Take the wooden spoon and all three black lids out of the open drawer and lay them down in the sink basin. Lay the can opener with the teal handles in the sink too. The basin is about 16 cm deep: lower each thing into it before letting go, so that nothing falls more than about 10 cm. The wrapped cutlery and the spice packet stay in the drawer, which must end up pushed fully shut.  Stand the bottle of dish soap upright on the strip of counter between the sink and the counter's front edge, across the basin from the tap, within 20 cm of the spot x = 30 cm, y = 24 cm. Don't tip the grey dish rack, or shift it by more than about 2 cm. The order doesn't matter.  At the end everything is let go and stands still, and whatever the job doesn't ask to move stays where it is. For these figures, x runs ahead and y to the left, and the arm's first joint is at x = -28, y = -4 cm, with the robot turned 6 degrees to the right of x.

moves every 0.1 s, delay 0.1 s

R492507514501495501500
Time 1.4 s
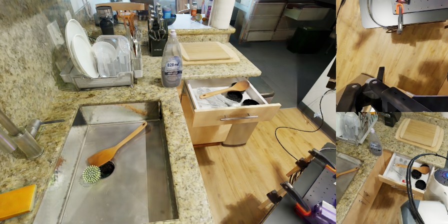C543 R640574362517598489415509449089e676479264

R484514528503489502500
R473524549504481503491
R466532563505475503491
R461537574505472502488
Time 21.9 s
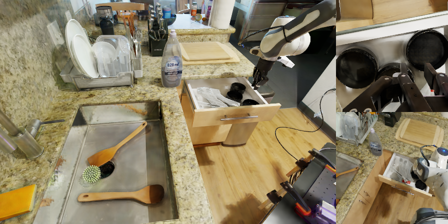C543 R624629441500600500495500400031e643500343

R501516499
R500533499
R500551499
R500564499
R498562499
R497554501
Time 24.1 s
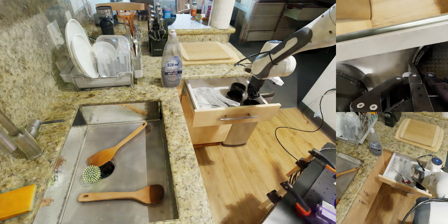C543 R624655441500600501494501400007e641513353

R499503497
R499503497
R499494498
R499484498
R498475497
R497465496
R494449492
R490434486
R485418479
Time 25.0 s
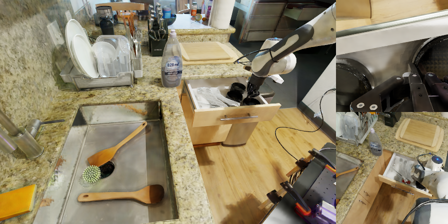C543 R622650442500600500495500400007e641510352

R482408471
R483409466
R487413463
R496437468
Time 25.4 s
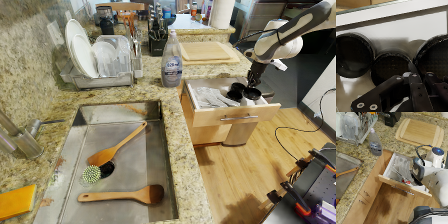C543 R615630439498600500495500400007e642500343

R505460474
R510479480500501497493
R512489485500501497493
R511491488500501497493
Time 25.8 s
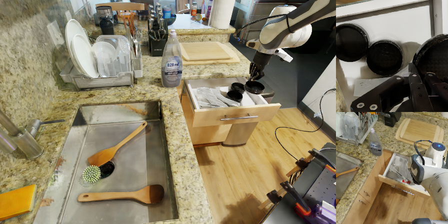C543 R612619435498600499495499400007e643494336

R510488490501500497493
R509487492
R506488494
R503491495
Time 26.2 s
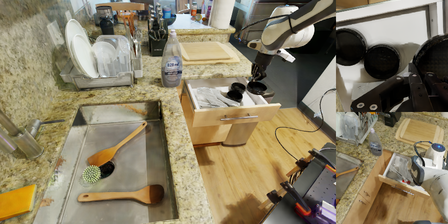C543 R614618433500600499495499400007e643492335

R501496497
hold
R499503500
R499504502
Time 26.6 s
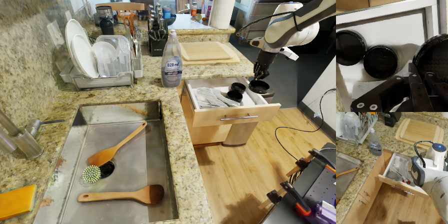C543 R615616431500600500495500400007e644490332

R499503503
R499503504
R499503504
R499503504
R499502504
R499502504
R499501504
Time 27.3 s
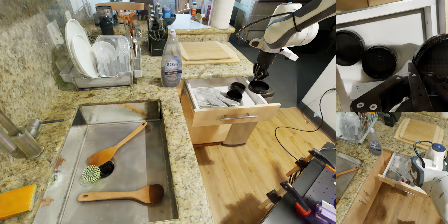C543 R615617431500600500495500400007e644491333

R499501504
R499500503
hold
hold
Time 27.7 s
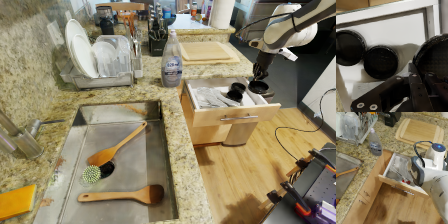C543 R615617432500600500495500400007e643491333

hold
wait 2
R485499489
R470498480500498500493
R448497465500495500493
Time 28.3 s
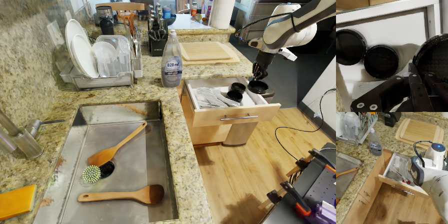C543 R613617432500600500496500400007e643491333

R433496453500494500493
R425494445500493500493
R425491442500493500493
R428489442501493500493
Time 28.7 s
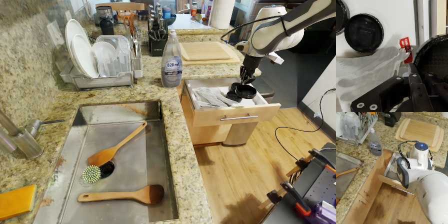C543 R589617419500600499503499400007e637491329

R431488443501493500493
R433489444501493500493
R433490445501493500493
R433490445500493500493
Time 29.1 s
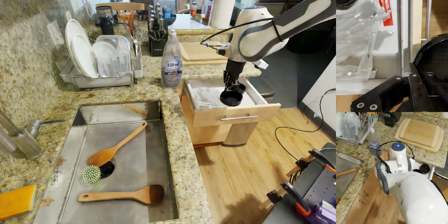C543 R568616405500600500510500400007e632490325

R431490447500493500493
R429490450500493500493
R427492452500493500493
R425495454500493499493
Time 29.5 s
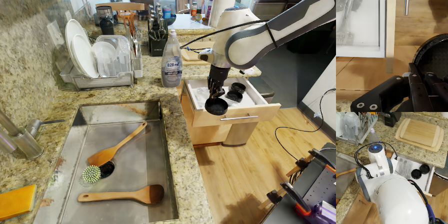C543 R544613386500600500519500402007e625491320

R424498455500493499493
R422499456500493499493
R420499457500493500493
R419499457500494500493
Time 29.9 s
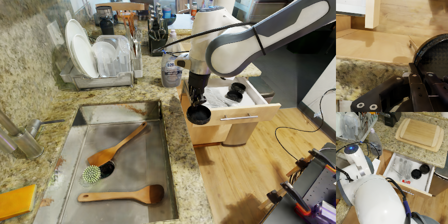C543 R522611371500600500526500404007e617495318

R419499458500494500493
R418499458500493500493
R417499458500493500493
R416506458499493500493
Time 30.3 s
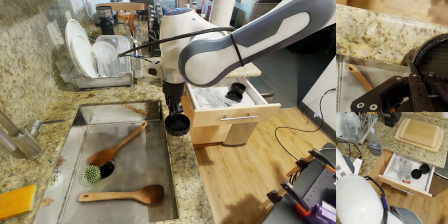C543 R502610358500600501533501405007e607503317

R416513459499492500493
R433540470499492500493
R450565481499492500493
R474585494499494501493
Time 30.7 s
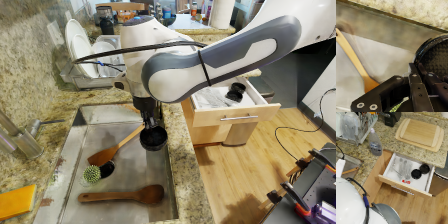C543 R481617343501600501542500409007e594519315

R490594503499495501493
R498588508500496503493
R502578508500497503493
R502558507500497504493
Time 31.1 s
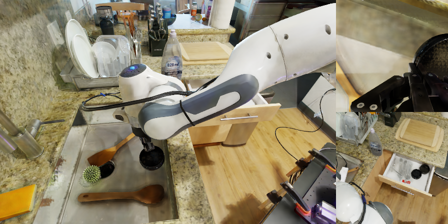C543 R481646343504600501543499410007e588534316

R501543505499497504493
R499529504499497504493
R498523504499497504493
R496513504500497504493
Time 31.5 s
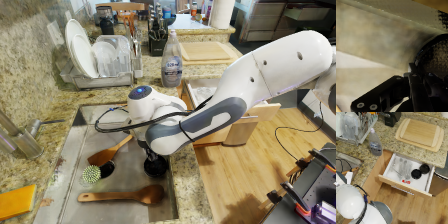C543 R484658343504600500543499410007e586541317

R495506503500497504493
R494501503500497504524
R494499503500497503524
R494498502500497503523
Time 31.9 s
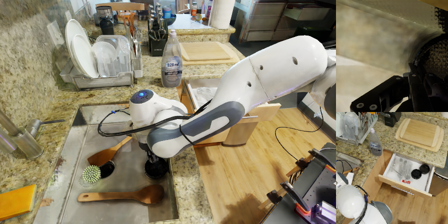C543 R484660344503600500544499410012e586542317

R495498502499497503515
R496499502499498503506
R498499501
hold
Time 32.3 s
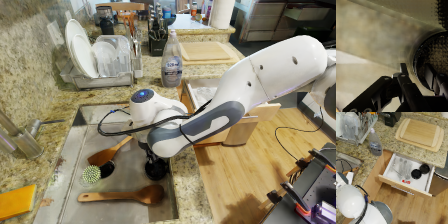C543 R482660345501600501545500411031e586542317

R500500498
R501501496
R501501496
R501501497
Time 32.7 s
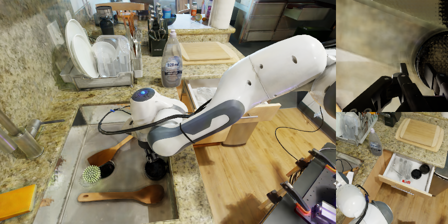C543 R482660345500600500546500411031e587542318

R501500499
R501500500
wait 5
R500480499
R500461499
R501433499
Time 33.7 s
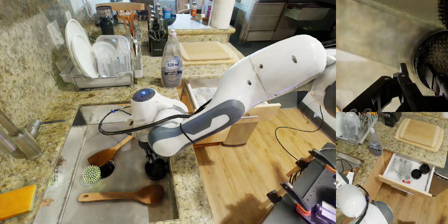C543 R481658344499600500546500411031e587539318

R504412499
R512399500500501497500
R518395500500502496500
R537407512500502496500
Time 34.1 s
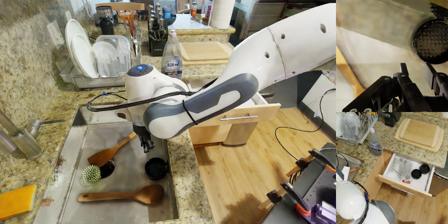C543 R478636345496600500545502411031e590529317

R553422523500503496500
R573451537499503495500
R587473546499503495500
R594490550499502496500
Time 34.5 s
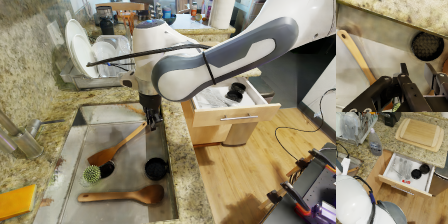C543 R488614354497600501542502409031e600512318

R593497550499502497500
R591498548499502499500
R588496547500502499500
R586494547501502500500
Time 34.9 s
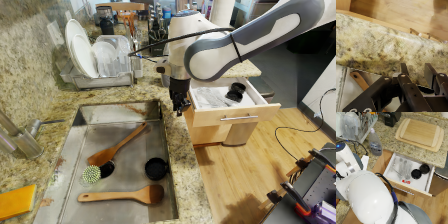C543 R517614374500600499540499408031e614500323

R585493548
R583492548501502500500
R582492548
R581493549500502500500
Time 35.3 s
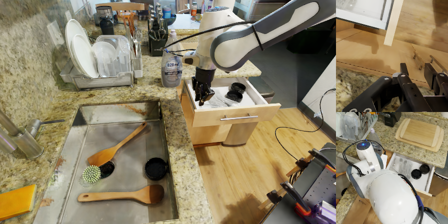C543 R541614391501600500538499407031e625494325

R579493550500502501500
R578494550501502501500
R576494551501502501500
R575494551501502501500
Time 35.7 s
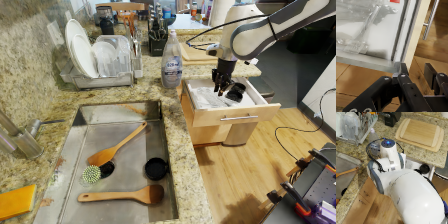C543 R563613406501600500535499406031e632491327

R574494551500502501500
R573495552
R573495554500502500500
R568509553
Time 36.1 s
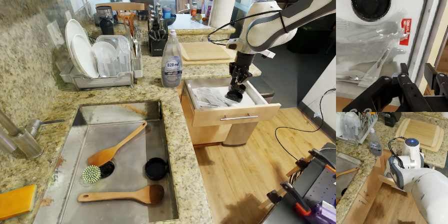C543 R587613421501600500533500406031e639491331

R562522553500502500500
R541544541500502501500
R522560532
R505550521
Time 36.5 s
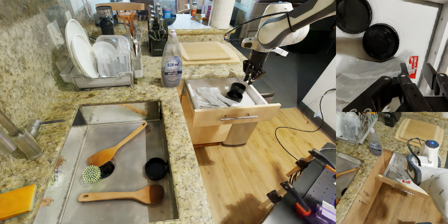C543 R608621434500600500530500404031e644494337

R496532515
R493512513
R493499513
R494496510
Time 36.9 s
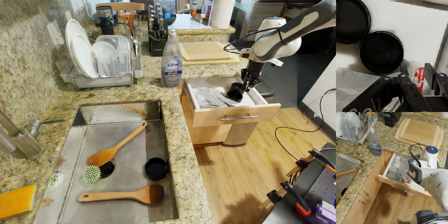C543 R609629436500600500530500404031e643499343

R496498504
R499502499
R502504496
R503504496
